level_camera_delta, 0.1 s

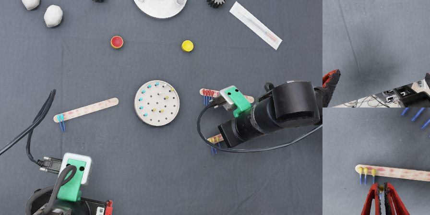R 324 678 10, -6 98 -19, 92 13 38, 4. L 2 598 -102, 22 97 12, 96 -20 -20, 99. Camera 719, 24 97 10, 97 -24 0

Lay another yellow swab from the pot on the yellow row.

R499509500500500500496
